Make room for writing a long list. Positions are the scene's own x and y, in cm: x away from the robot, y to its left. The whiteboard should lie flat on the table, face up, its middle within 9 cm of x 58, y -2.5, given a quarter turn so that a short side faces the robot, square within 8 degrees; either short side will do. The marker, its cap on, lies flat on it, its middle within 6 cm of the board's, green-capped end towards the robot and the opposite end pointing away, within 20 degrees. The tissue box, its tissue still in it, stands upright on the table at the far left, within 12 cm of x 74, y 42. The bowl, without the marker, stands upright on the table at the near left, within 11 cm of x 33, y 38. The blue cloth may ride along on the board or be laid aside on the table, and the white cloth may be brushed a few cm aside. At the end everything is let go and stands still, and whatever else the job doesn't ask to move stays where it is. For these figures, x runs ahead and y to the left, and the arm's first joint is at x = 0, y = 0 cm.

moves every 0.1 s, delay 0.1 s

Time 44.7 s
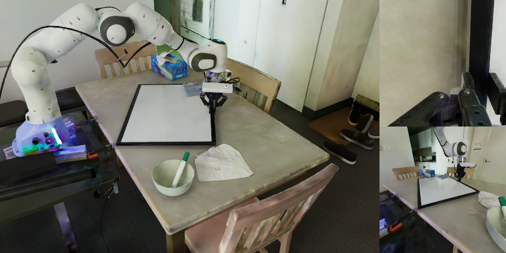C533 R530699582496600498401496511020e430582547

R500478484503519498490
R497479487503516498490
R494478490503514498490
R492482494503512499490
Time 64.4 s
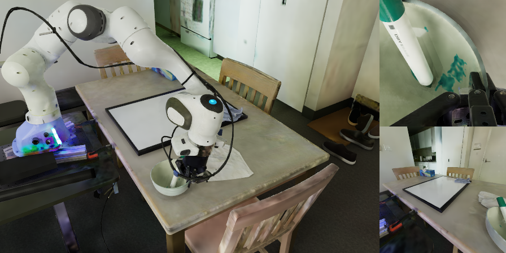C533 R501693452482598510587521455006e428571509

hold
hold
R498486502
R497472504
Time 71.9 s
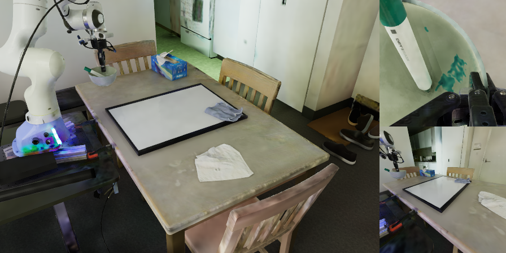C533 R381677659504598479482521596006e366546573

R499499499
R499499499
R499512499
R499525499
R499536499
R500543501
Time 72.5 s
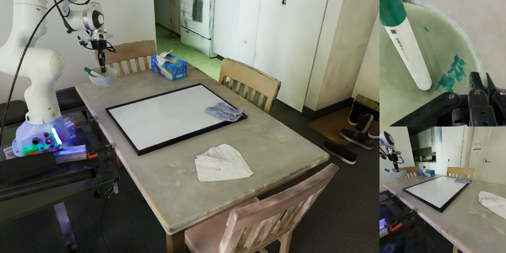C533 R381681658503597478482522596006e366548575

R500540503
R501533503
R502525504502501499495
R503520505503501498495
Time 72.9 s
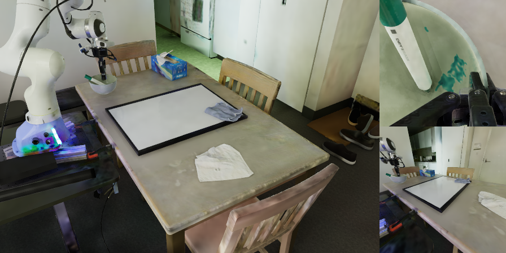C533 R380690657502597477481523595006e367551579

R504514506503501498495
R504510506503501498495
R504507505502501498495
R504506505502501498495
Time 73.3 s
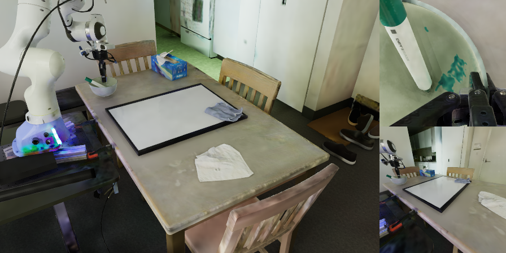C533 R380692657502597477481522596006e367552580

R504506505502501498538
R504506505502501498538
R504505504502501498535
R504505503501501498526
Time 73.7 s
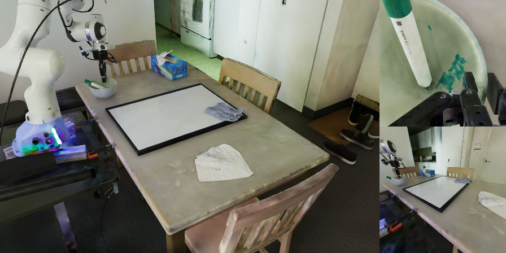C533 R380692658502598479482521596031e367552580

R503504502501500498516
R502503501500500498507
hold
hold
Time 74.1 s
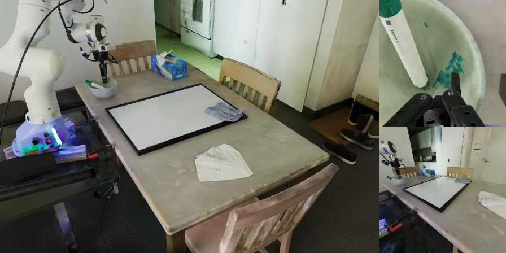C533 R381694658503598479483521596043e367553580

hold
hold
hold
hold
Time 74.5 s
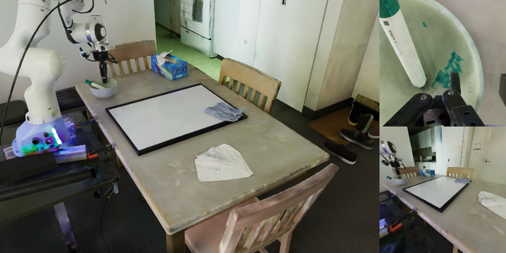C533 R381693659504598479483521596043e367553581

hold
R500482502
R499465506
R498449500501500503500
R497439492502500506500
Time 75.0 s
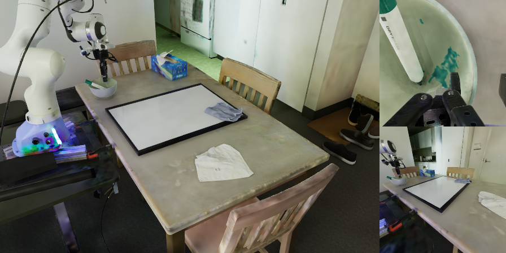C533 R382687662505598481483520597043e367550577

R495444475504501514500
R494454461506501522500
R496468453507500523500
R497478454506499519500
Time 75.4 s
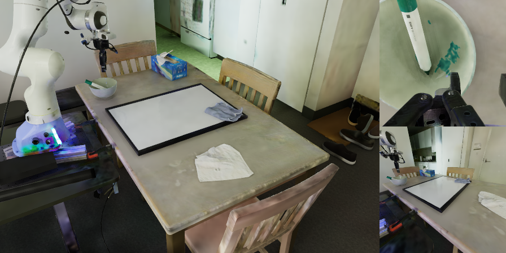C533 R382675657490598485484513598043e368544570

R495485462506499515500
R491488471506498512500
R489490477506498510500
R490492483505498507500
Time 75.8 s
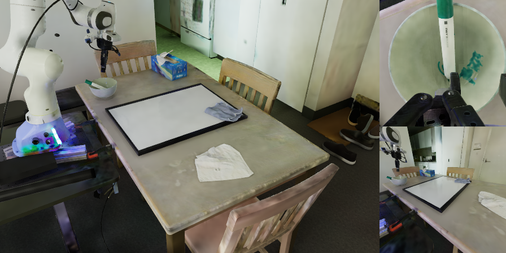C533 R382672649478597489483508598043e370539562

R492492485505499507500
R493492486505499507500
R494491485505499507500
R495491485506499507500
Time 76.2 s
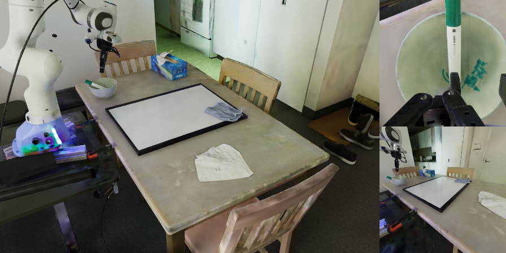C533 R382671647474596490483505598043e370538560

R495492487505499506500
R494493489504499504500
R494494492504499503500
R493494493504499503500
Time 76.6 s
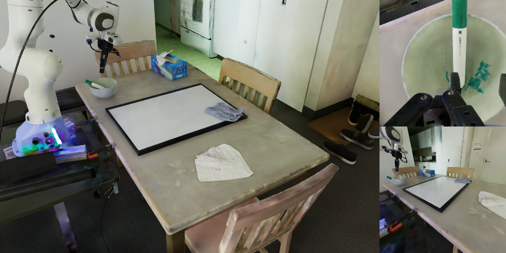C533 R382671645471595492483504599043e370537558

R493494494503499503500
R494495494503499503500
R496495495503499502500
R498496496
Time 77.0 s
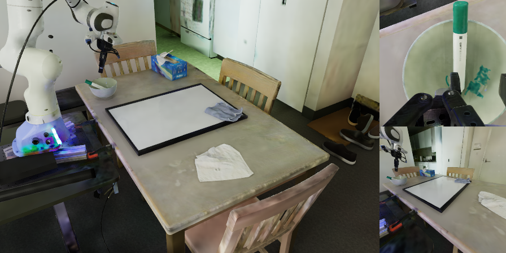C533 R381670644469595494483501598043e370536557

R499498497
hold
hold
R500501502
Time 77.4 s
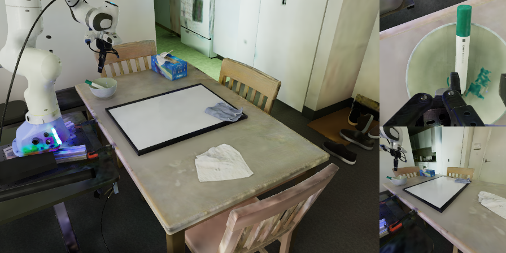C533 R380669643469595495482500598043e369535556

R500501502
R500501502
R500501502
R500501502
R500501502
R500501502
R500501502
R498514500500499499500
R495528497500498498500
R493540494500498497500
R491547491499497496500
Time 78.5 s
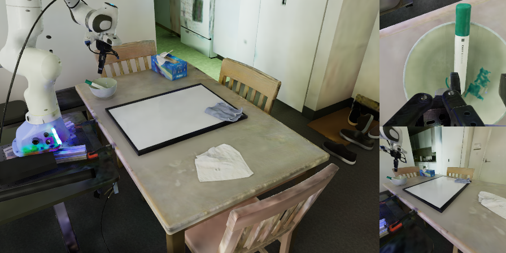C533 R379675643471595495482499598043e370537558

R491543491499497497500
R492537493499497497500
R494530495500498498500
R495527496
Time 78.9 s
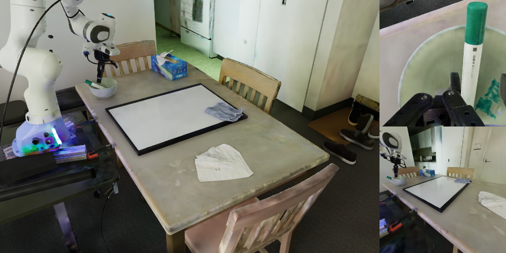C533 R377686641472596495481500598043e372540563

R495524496
R495523497
R495517498
R496511498
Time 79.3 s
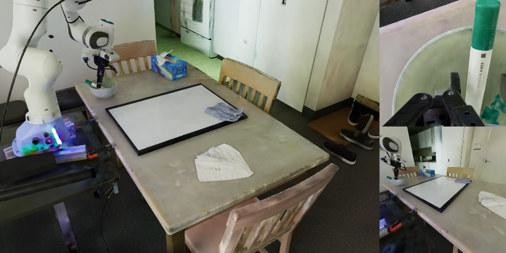C533 R376692640473596495481500598043e373542566

R498505499500498499460
R498502499500499499460
R499501499500499499461
R499501499500499499471
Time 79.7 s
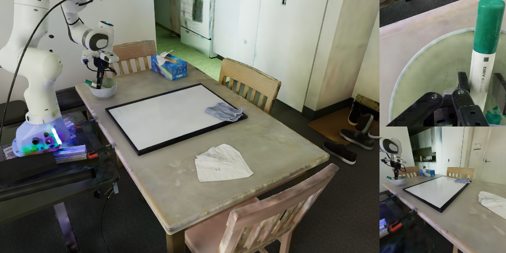C533 R375693640473596495480500598019e373542567

R499501499500499500481
R500501498499499500482
R501501498499499500482
R501501498499500500482
R501501498
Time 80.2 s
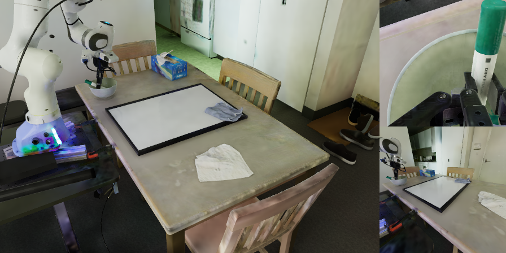C533 R375693640473596495480500598017e372542567

R501501498
R501501498
R501501498
R499487498
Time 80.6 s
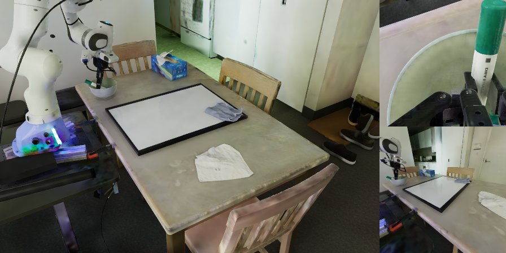C533 R375693640473596495480500598017e372542566

R497474497
R494458497
R492444498
R491440498
R491441496
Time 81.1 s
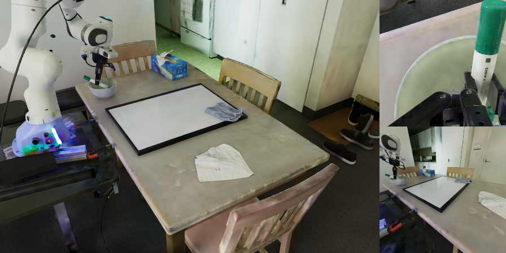C533 R374683641472596494478500598017e370539562

R492452494
R494462493
R496475493
R498485493
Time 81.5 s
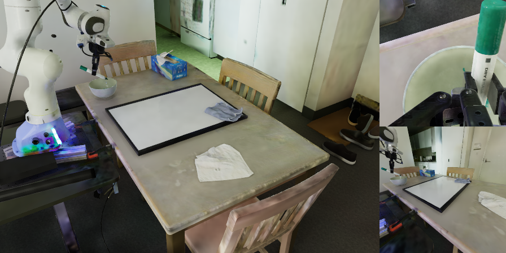C533 R372671641472596495478499597017e366534554

R499491494
R499493495
R499493496
R499492497
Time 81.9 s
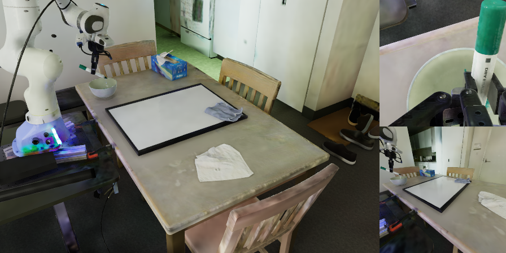C533 R372671640472596494478499598017e366534553

R499492497
R499494498
R499496498
hold
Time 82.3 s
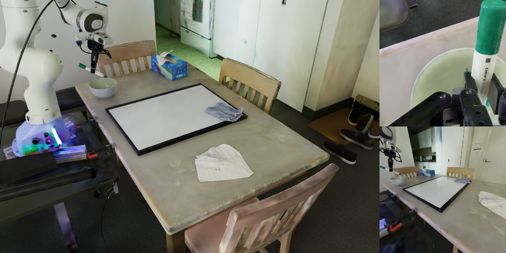C533 R372669639473596494480500598017e365533552

hold
R499502501
R500502501
R501502502
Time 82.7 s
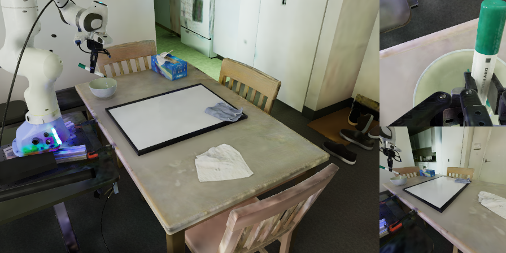C533 R371669639473596494480501598017e365533551

R501502502
R501501502
R501501502
R501502502
R501502502
R515502496501498498490
R529502490502497496490
R530501489502497496490
R536501485503496496490
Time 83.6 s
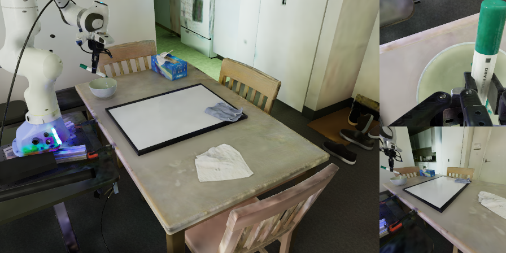C533 R376669637476597493479502598017e366533551

R540500483504495495490
R540499481505495494490
R543498479505494494490
R543498478505494494490
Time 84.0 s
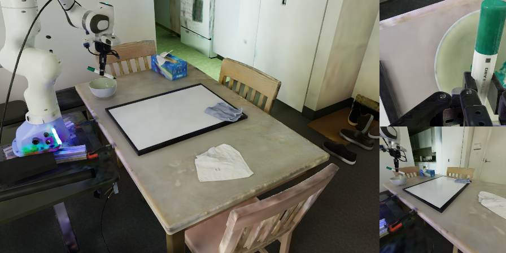C533 R388670633480598494477501597017e367532549

R541498479505494494490
R542499479505494494490
R543500479505493493490
R540500479505493493490
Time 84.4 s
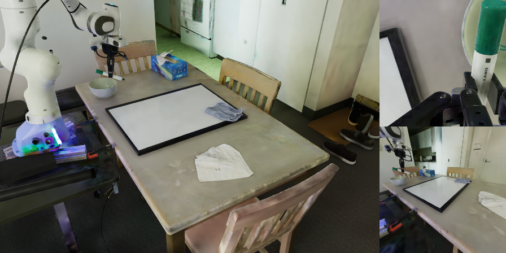C533 R402671627487599496473500596017e369532547

R541502479505493493490
R542502479505493494490
R540503480505494494490
R542504479504494494490
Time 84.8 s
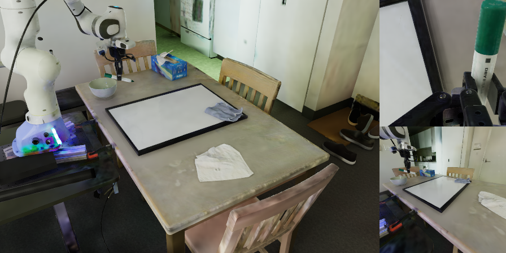C533 R414673621493600499469499595017e370531545

R543505479504493493490
R541506481504493494490
R542508481504493494490
R543511481504493493490
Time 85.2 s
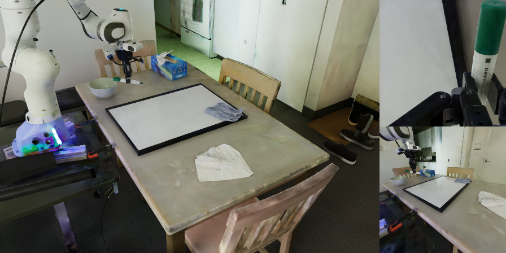C533 R426674615499600501465499594017e373532544

R542512482504494493490
R543513482503494493490
R544513481503493494490
R542512483503493494490
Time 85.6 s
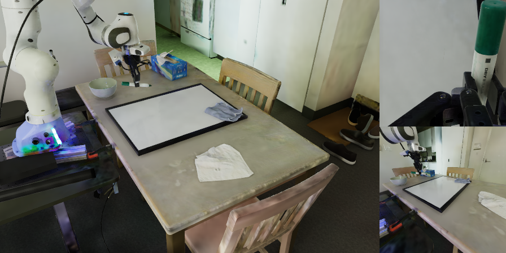C533 R437677610504600504463498593017e376533545

R544512482503493493490
R546512482503493493490
R544512483503493493490
R546512483503493493490
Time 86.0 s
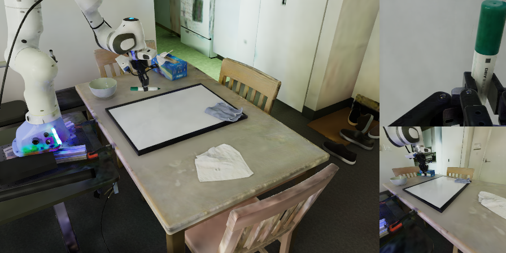C533 R448680605510599506459498591017e381534546

R549512483503493493490
R548512485503494493490
R549512485503494493490
R549513486503494493490
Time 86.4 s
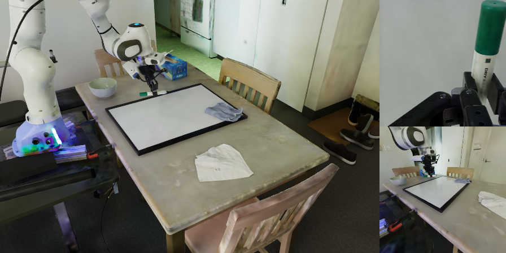C533 R460683598515598509454499589017e386537547

R546512488503495493490
R546516488503495493490
R547519488503494493490
R536516493502495495490
